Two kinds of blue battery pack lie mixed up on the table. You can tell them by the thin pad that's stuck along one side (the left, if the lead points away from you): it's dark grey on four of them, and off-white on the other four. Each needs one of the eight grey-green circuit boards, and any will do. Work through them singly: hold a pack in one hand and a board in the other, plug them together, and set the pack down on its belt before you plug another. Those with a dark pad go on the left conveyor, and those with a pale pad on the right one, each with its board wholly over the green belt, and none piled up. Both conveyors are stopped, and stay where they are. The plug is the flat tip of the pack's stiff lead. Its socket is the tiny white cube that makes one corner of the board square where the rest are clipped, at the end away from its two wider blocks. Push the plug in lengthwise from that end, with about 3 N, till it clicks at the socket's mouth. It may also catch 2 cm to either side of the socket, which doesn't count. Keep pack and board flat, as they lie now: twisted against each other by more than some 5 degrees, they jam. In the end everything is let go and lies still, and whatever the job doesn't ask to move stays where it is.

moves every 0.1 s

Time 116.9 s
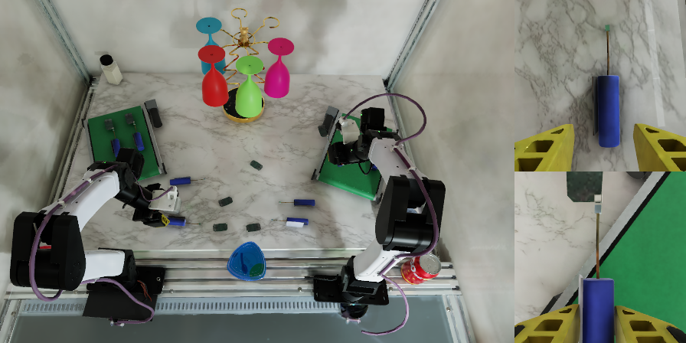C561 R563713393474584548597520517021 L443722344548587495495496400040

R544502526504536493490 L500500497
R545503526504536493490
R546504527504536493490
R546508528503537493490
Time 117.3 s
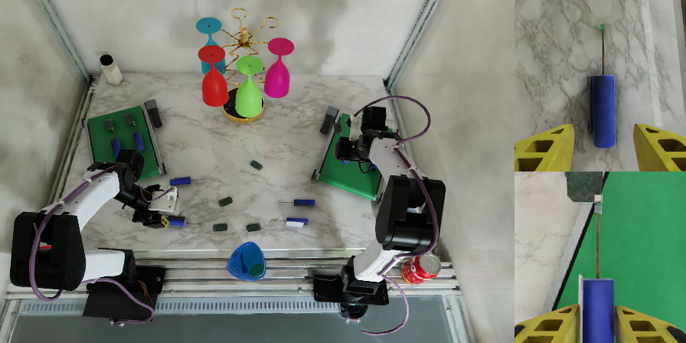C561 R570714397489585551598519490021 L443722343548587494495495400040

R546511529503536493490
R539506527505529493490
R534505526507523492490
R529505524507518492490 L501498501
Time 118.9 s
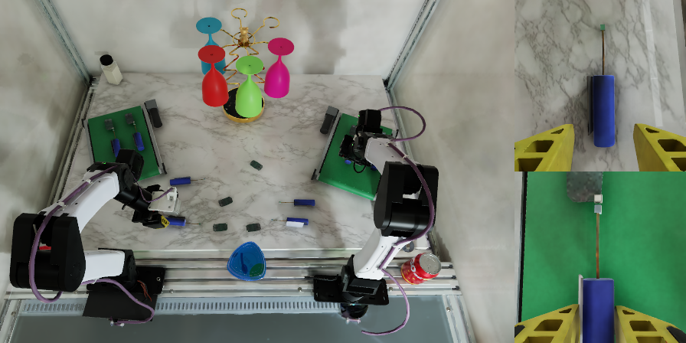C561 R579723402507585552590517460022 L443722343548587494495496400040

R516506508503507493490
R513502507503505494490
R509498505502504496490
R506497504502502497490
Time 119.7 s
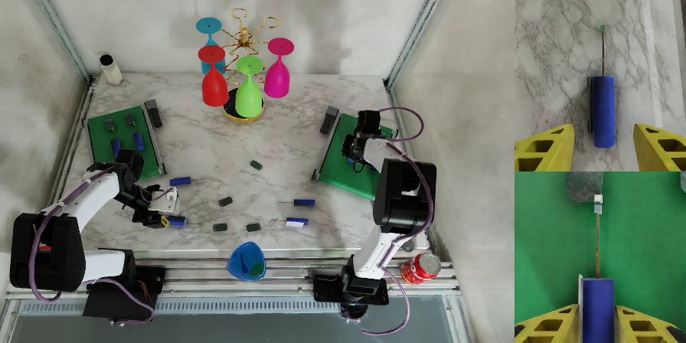C561 R583724404515583554589513455022 L443722343549587494495496400040

hold
R499500499499499501514 L498506505502500500500
R500500499499500501514 L497513509504500500500
R499500500499499501512 L496519508
L496522507
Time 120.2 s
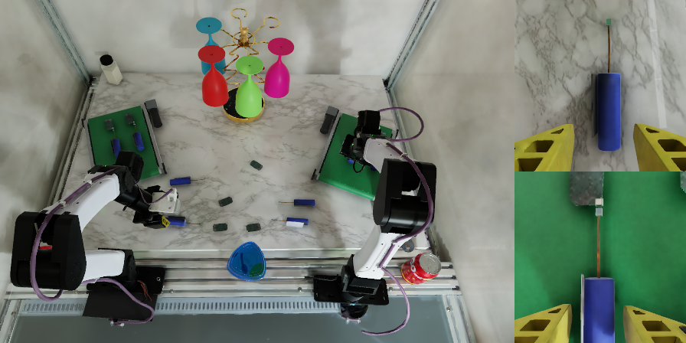C561 R583724404515583554589513455034 L442724344549587496496498400040

R499488500 L497522505501501501500
R499477500 L498521505
R499462500 L498517503500501501500
R498451499 L498515502
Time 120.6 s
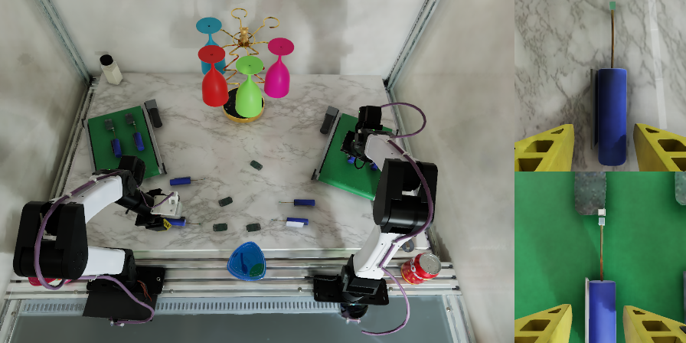C561 R583720406515584553588513455034 L442730344549587496497497400040

R498446496 L498513500
R490457493502496501508 L497513495497502501500
R482471490503492501508 L496513490495502501500
R470485487504486501500 L496510492495502502460
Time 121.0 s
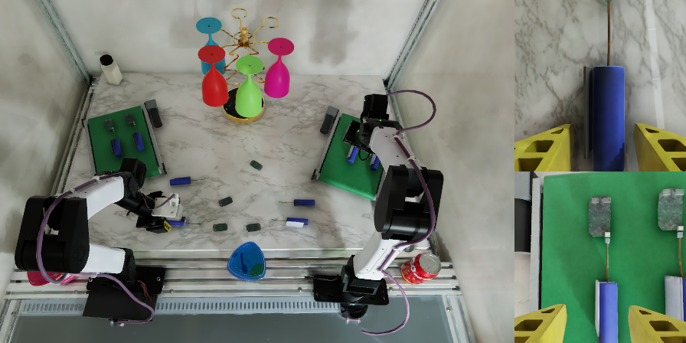C561 R582709406514582555589514457041 L442733343549587495497495400031

R458491487505480501500 L497508494497501501460
R449494488507475501500 L497505496498501502479
R446489494510473501500 L497504498499501501479
R461486499510480501500 L497504498499501501479
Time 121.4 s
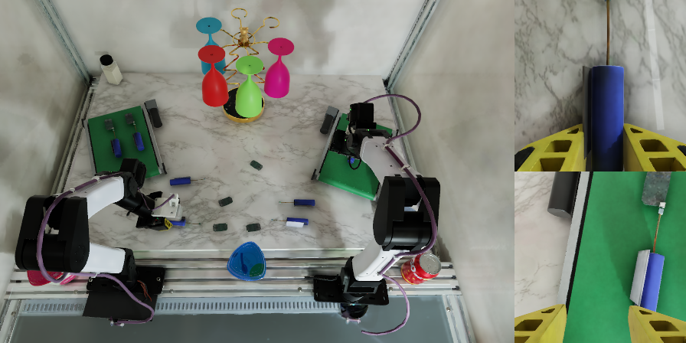C561 R568711401502582558596514476041 L442733343549587494497495400022

R461484500512480502500 L497491499
R458485499513478502500 L498477500501502501490
R464486497511481502500 L498477500
R460487498511479502500 L498469502
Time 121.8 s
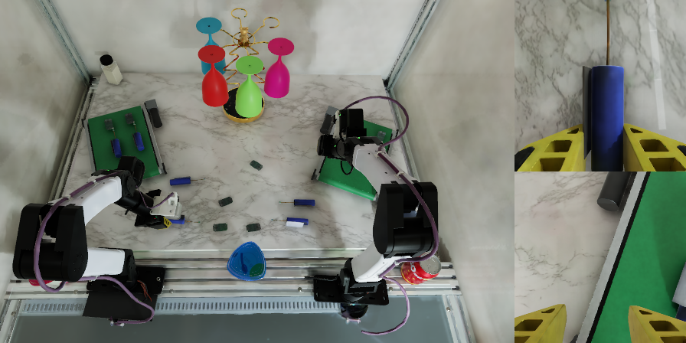C561 R558711400492578562598516493041 L442729344549587496497497400022

R457487499512477502500 L498467500
R450491496513474502500 L498468498
R446494495514472503500 L498470497
R447494496515471503500 L498481495497501501490
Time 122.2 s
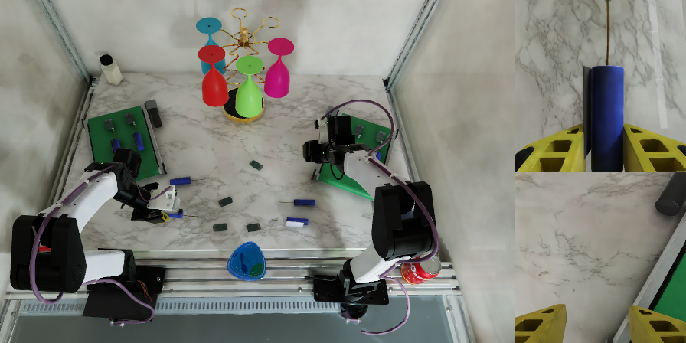C561 R546713398479575563598517512041 L442721345549587497497499400022

R448492497516471503500 L498488495497501501490
R447492498516471503500 L498492497
R446495497516471504500 L498493499
R446499496514470503500 L498493501
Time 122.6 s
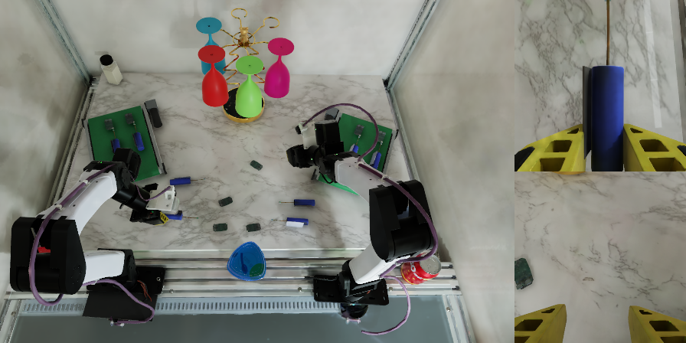C561 R532713396462567564591515538041 L442720343549587495497496400022

R447505494513470503500 L498493502
R446508493512470503500 L498494502
R449507491512472503500 L498496501
R460503493510477503500
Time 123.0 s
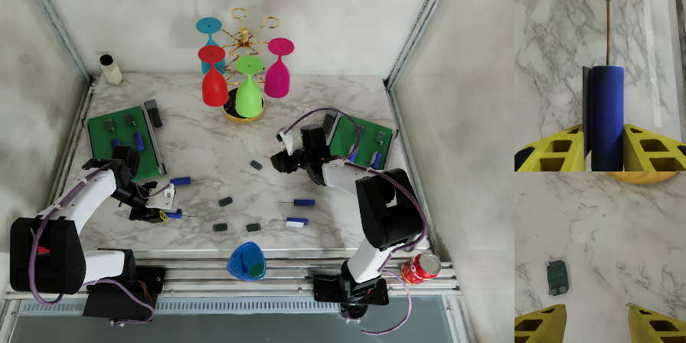C561 R516717393445561557577512563041 L442718343549587495496496400022

R467504493509482503500
R473506494507487503500
R475509494506489503500
R478509492504490502500
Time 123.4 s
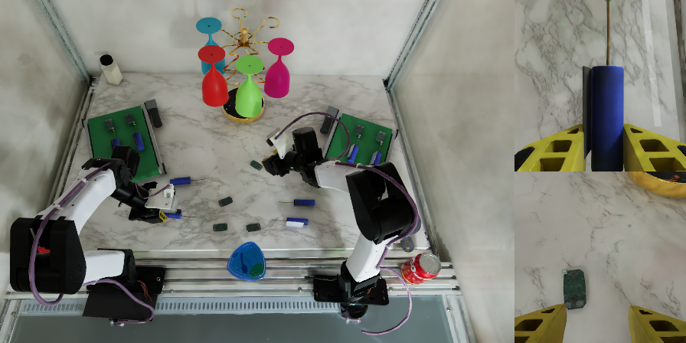C561 R509720393439558554571509570041 L442718343549587494496496400022

R481507493504491502500
R483504494504492503500
R484504494503492503500
R485505493503492502500
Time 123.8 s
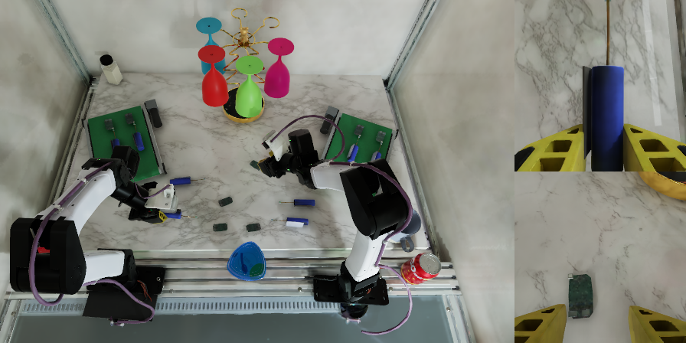C561 R506722392437557553568508573041 L441718343548587494496496400022

R485506492502492502500
R485505492503493502500
R487502492502493502500
R490500493502494502500
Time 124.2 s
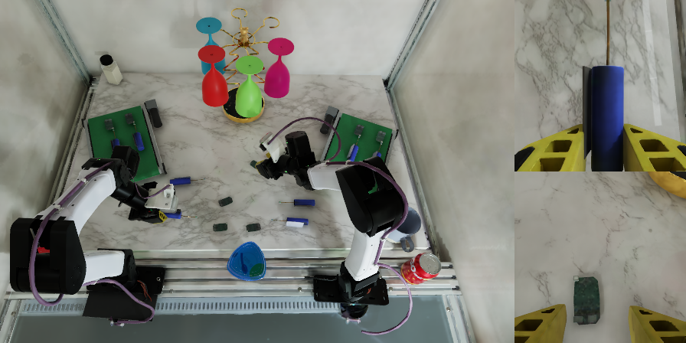C561 R504724392436557552567507574041 L441718343548587494496496400022

R492500493502495502500
R492499493502495502500
R493500493501495502500
R493501493501495502500
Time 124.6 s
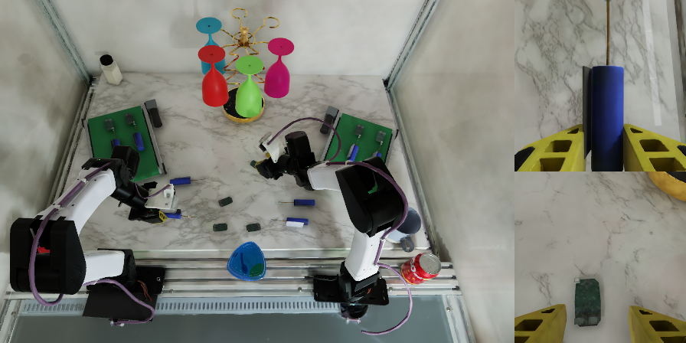C561 R504723392435556552566507575041 L441718343548587494496496400022

R494501493501496502500
R495500495501497501500
R497500498
hold
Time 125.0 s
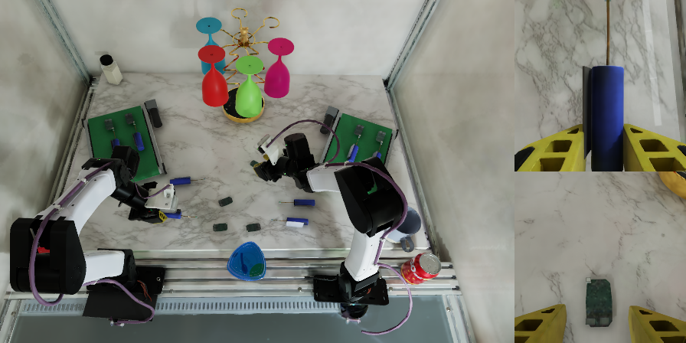C561 R502724390433555550563507577041 L441718343548587494496496400022

hold
hold
hold
R498504503501498501500
R495508505502497501500
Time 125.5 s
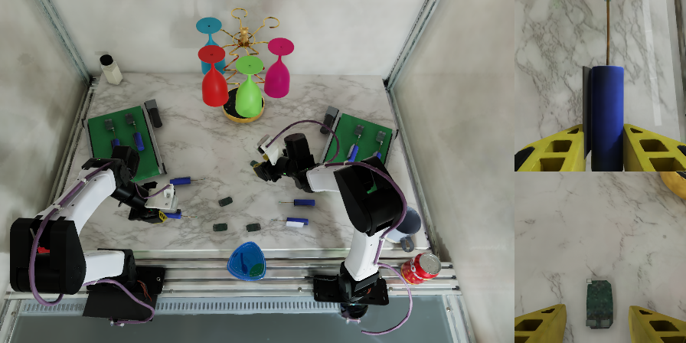C561 R502725390432554549562507578041 L441718343548587494496496400022

R495514505502497501500
R497514506
R498511506502499501500
R499510504
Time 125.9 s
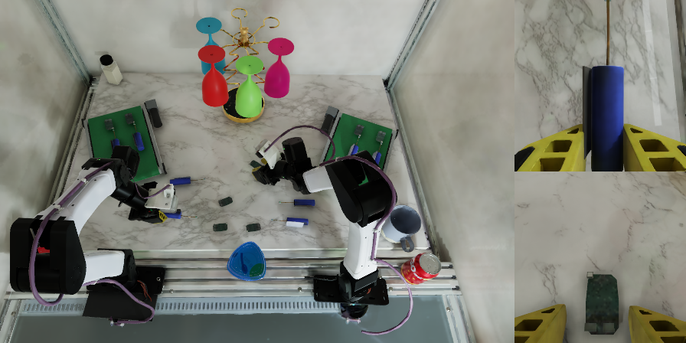C561 R501730390431555548560507579041 L441718343548587494496496400022

R502512500499500499500
R505514497496501498500
R507519492494501497500
R509524490492501496500
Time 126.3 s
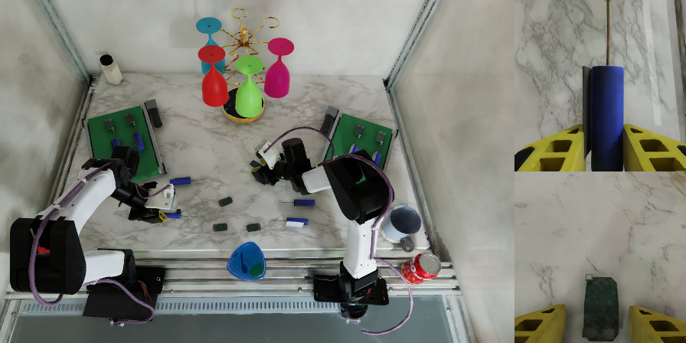C561 R500731391430553548560507580041 L441718343548587494496496400022

R511530487490502494500
R513535484488502493500
R515540481486503492500
R517546479484503491500
